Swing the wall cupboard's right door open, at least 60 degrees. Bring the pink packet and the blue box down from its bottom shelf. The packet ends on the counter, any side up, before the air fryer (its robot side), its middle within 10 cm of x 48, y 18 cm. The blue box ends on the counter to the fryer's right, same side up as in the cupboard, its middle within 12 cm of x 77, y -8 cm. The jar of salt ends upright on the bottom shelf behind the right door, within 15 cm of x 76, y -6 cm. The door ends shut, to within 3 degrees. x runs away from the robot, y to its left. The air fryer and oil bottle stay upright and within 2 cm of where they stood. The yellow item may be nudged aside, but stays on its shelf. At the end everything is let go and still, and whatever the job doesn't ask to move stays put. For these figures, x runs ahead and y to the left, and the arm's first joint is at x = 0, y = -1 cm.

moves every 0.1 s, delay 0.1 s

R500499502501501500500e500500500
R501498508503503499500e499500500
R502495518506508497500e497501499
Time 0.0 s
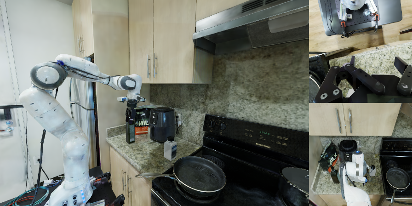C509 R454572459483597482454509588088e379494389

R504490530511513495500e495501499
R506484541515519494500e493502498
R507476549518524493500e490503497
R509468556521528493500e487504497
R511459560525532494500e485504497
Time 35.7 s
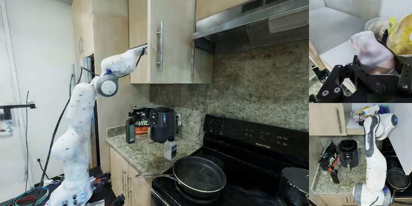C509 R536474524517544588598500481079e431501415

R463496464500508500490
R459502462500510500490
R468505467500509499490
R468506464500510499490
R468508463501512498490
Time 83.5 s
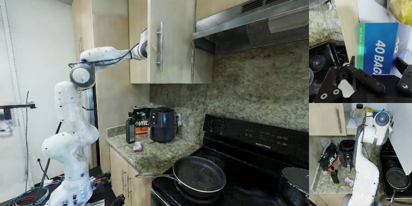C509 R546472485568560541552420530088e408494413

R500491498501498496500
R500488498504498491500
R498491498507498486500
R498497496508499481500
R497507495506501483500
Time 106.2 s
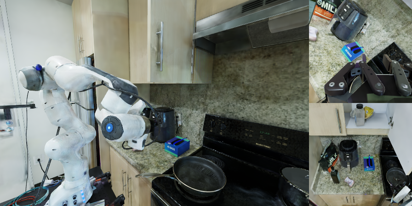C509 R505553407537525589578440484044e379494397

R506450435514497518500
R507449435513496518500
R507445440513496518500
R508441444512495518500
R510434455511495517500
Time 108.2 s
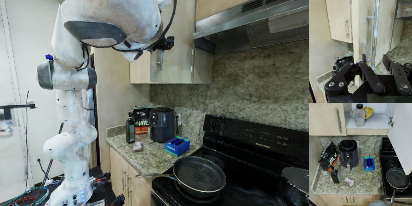C509 R504466378518501598598501482044e408494385

R507495498
R504497499
R502498500
hold
hold
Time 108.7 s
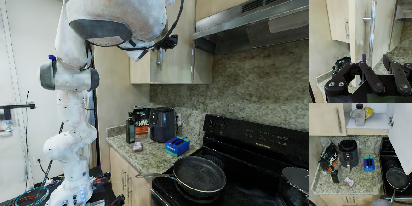C509 R506465378517500599599500483044e411495384

hold
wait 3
R501500511501500500493
R503500521501500500493
R505500529501500500495
R506500532
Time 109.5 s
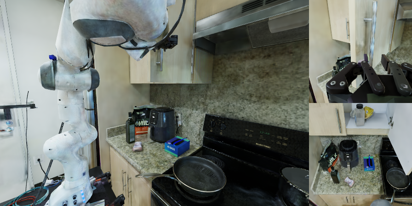C509 R506465380515500599599500485037e411495384

R506502530
R503503522500504500500
R502504518500504500500
R502504516500504500500
R503505515500504500500
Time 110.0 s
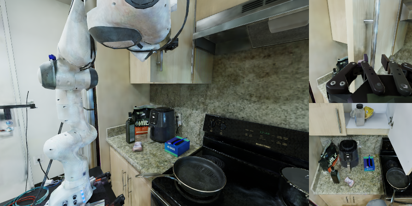C509 R507464388514500599599500486037e408494387

R503505515500503500500
R503506515500503500500
R504506515500503500500
R504506514500504500500
R503506512499504500500
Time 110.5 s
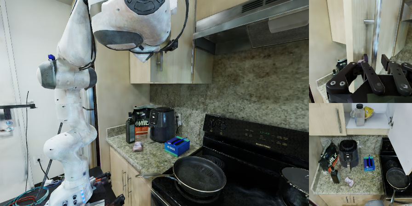C509 R508464392514499599599500486037e407493388

R502506509499504499500
R501506506499503499500
R501506505500503499500
R502507504499503499500
R502506504499503499500
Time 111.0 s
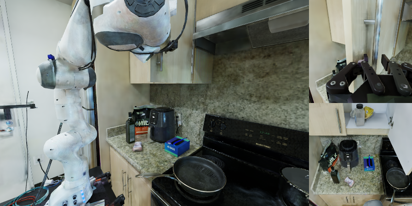C509 R508464394514500599599501486037e405493389

R501505504499503499500
R499503503
R499502501
hold
hold
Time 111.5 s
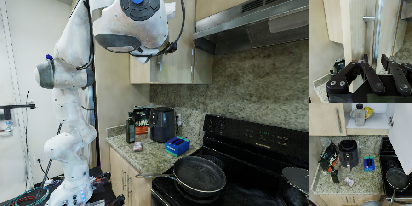C509 R509465395517500599599500483037e403493390

hold
hold
hold
hold
R501500499500500500463
R501500499500500500463
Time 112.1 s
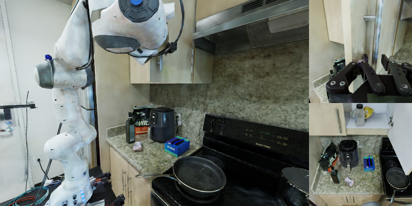C509 R508465395517500599599500483035e402492390

R501500499500500500466
R501500499500500500477
R501500499500500500486
R501500499500500500487
R501500499500500500487
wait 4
R491500509
R481500518500502500490
R471500529500504500490
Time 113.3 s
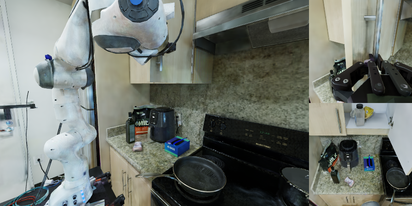C509 R508465395517500599599500483013e401492390

R462500539500505500490
R457500546500504500490
R454500552501504500490
R455500555501503500490
R458499556501504500490
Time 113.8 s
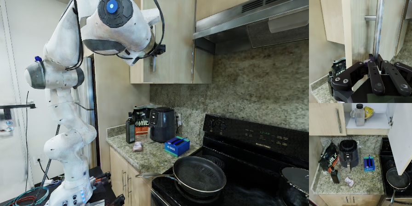C509 R499465403523501597597499477013e386493396

R461499557501504501490
R464499558502505501490
R467499558502505502490
R471499559502505502490
R473499560502505502490
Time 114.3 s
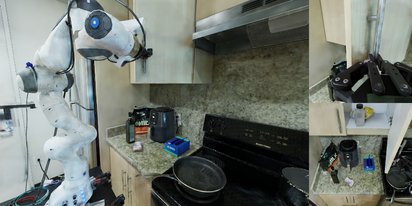C509 R487465419528501596596498472013e367498405

R476499558503505502490
R480499558503506502490
R484499557503506502490
R486499556503507502490
R489499556503507502490
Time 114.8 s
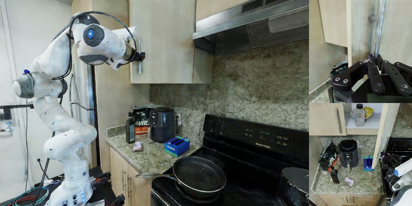C509 R479465438532502595595497468013e353506413

R492499555503507502490
R494499554504507502490
R497499553504507502490
R499499552503507502490
R501499551503507502490
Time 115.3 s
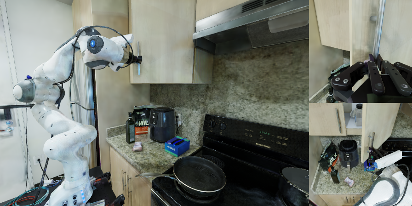C509 R476465457538501592592497462013e344514419

R504499550503507502490
R506499550503506502490
R507499549503506502490
R510499549503506502490
R512499550502506503490
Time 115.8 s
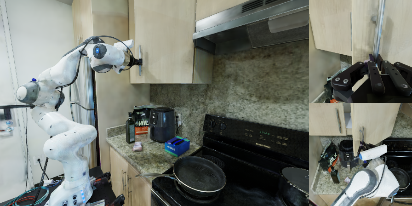C509 R476465475544500590590497456013e341519425

R514500551501506503490
R517500552501506503490
R519500552501506503490
R521500551501506503490
R524500551501505503490
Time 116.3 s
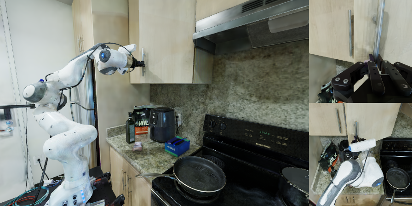C509 R480465491550500586586497450013e342521431

R526500552501504503490
R528500552502503503490
R531500551502503503490
R533500550502503503490
R533500547502503503490
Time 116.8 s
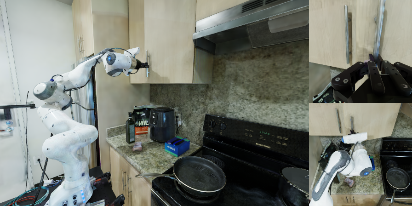C509 R488465507556500583583497444013e348521438

R528500537502502503490
R526500532502502503490
R524500528502501503490
R523500525502501503490
R521500523503501503490
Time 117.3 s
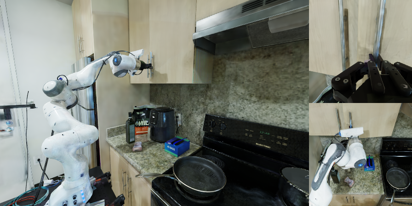C509 R495465518559500580580496441013e354519443

R519500521503501503490
R518500518503501503490
R516500517503501503490
R515500516503501503490
R515500516503500503490
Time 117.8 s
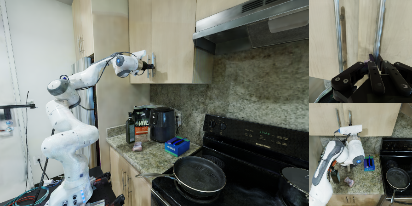C509 R499465522561500579579496439013e358518446

R515500515503500503490
R513500513503500503490
R511500511503500503490
R509500509503500503490
R508500508503500503490
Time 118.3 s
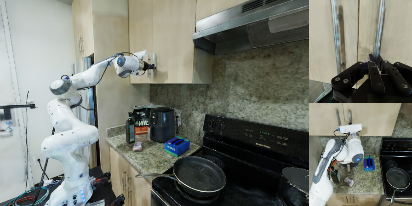C509 R501465524561500579579497439013e360518447

R508500508503500503490
R508500508503500503490
R507500507502500502490
R505500505
R500500500500500500490
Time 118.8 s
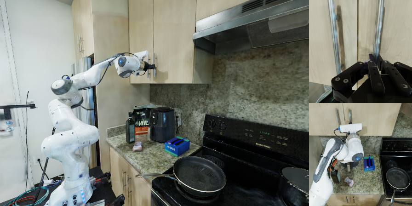C509 R502465525562500579579498438013e361518448

hold
R499500499
R499500498
R499500498
R499500498500500500531
R499500498500500500531
R499500498500500500530
R499501498500500500521
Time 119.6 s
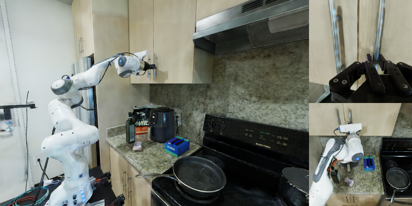C509 R501465526561500579579498439027e361518448

R500501497500500500511
R500501498
R500501498
R499501498
R499501498
R499501498
R499502499
R499502499
R499502499
R492502491
R486502483
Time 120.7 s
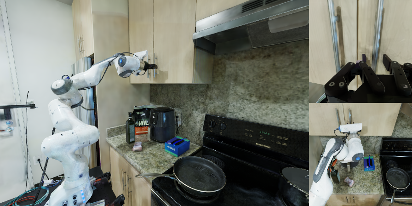C509 R502465525561500579579499439043e361517447

R477502473
R471503466
R468505465
R470508468496500499500
R474509474496500500500
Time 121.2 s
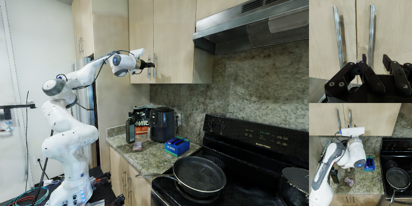C509 R495462515562497579579501438043e354517441

R482510483496500500500
R485510486496500500500
R487510488495500500500
R487509489495500500500
R487507490496500500500
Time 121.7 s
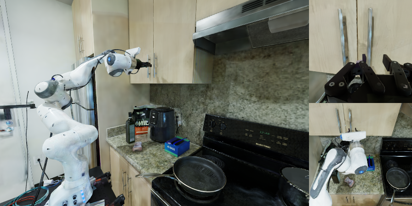C509 R489463508562498579579500438043e348519437

R488507491497500500500
R488507492497500500500
R489507493496500500500
R489507493496499500500
R490506495496499501500
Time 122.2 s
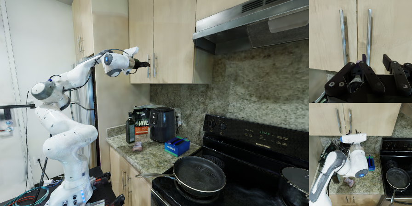C509 R487463504562497578578500438043e345521435

R492506497497499501500
R494506499497500501500
R495506500497500501500
R495506500497500501500
R495506501497500501500
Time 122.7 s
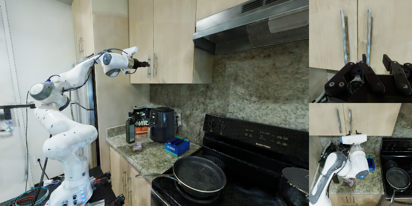C509 R486464503562498579579499438043e344521435

R496505500
R497503500
hold
hold
R502499499
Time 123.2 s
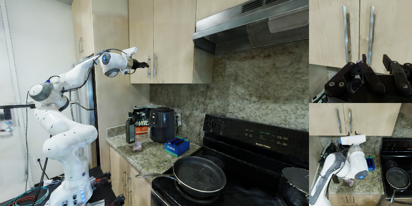C509 R484465503562500579579499439043e343523435

R502499499
R503499499
R502499500
R502499500
hold
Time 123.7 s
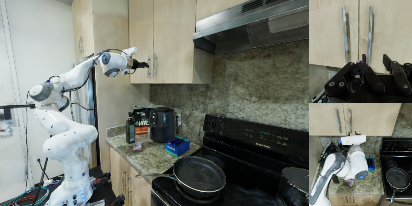C509 R484465503562500579579499438043e343523435

hold
R500499502
R500499502
R500499502
R500499502
R500499502
R500499502
R500499502
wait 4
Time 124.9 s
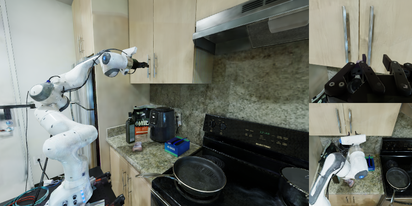C509 R484465503562500579579499438043e343523435

hold
hold
hold
hold
hold
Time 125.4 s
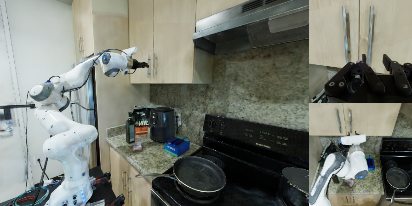C509 R484465503562500579579499438043e343523435

hold
hold
hold
hold
hold
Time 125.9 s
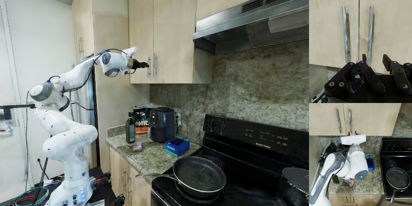C509 R484465503562500579579499438043e343523435

done
